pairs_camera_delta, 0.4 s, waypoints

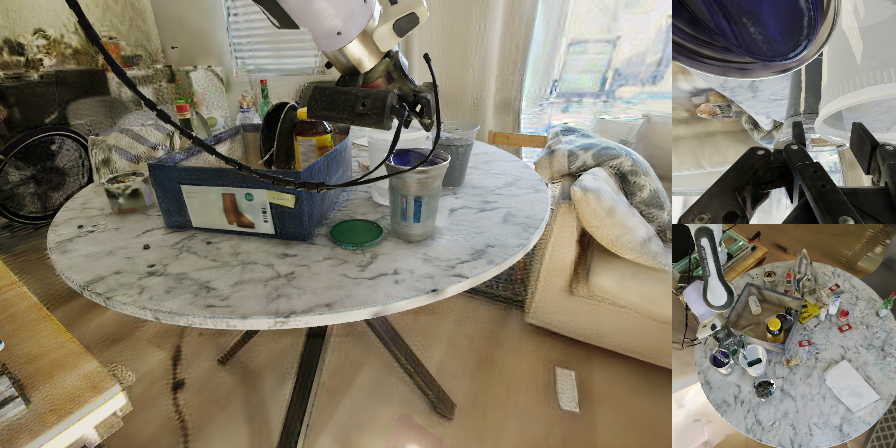R 134 -168 594, 57 35 74, -68 -30 67, 40. Camera 280, -5 -89 -46

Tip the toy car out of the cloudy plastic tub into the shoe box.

position x=+13 y=+16 z=+13 rotation rx=+0.8 ry=-0.2 rz=-0.6 grip=-1
